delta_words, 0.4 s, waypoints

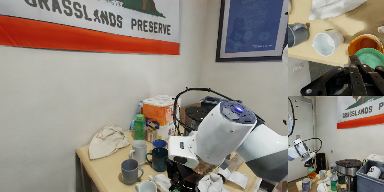R 97 399 389, -28 90 34, 55 44 -71, 3. Camera 575, 0 21 98, 100 0 0

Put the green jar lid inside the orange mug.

R left 10 down 4 away 7 tipaway 2 cw 1 close 3
